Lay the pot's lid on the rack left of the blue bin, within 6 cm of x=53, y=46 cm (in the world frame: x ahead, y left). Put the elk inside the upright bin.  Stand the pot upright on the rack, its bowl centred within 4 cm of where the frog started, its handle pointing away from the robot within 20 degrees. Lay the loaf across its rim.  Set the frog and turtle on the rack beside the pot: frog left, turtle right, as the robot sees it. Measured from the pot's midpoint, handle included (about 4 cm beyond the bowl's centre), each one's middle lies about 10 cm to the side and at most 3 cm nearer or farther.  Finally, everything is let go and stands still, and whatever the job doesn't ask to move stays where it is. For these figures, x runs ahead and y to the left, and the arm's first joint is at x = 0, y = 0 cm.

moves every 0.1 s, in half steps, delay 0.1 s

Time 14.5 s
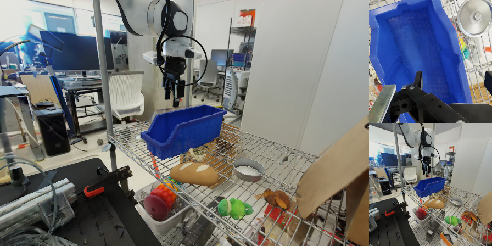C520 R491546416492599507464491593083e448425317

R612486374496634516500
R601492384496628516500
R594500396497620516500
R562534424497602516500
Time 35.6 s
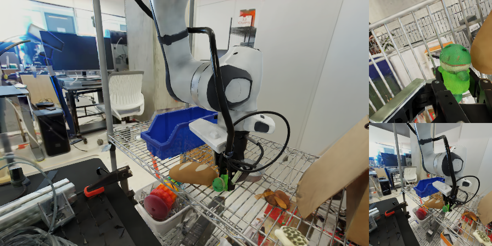C520 R532585353500600497459503591044e469434308

R515514515506494500511
R512516512504496500500
R509514508
R504510506
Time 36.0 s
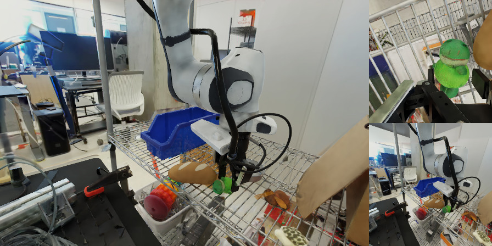C520 R534586354500600499457501590055e470435308

R500504504
hold
R499496502
R498496499
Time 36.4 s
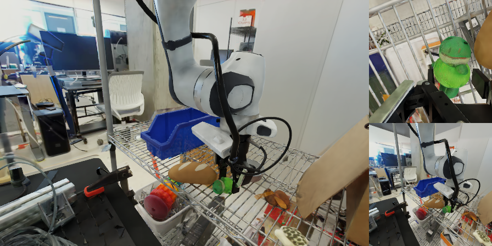C520 R535587355500600500456501590055e471436308

R496496498
R496496498
R497496497
R496496498
R496496498
R497496497
R497496497
R497496497
